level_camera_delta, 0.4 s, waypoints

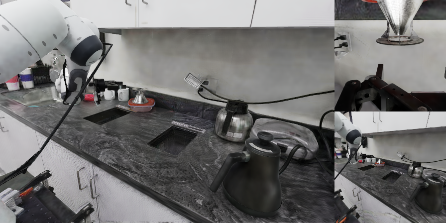R -249 219 1003, 91 2 42, -42 -1 91, 88. Camera 379, 2 35 94, 100 -6 0

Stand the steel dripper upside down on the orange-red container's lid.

R504495489499499497500
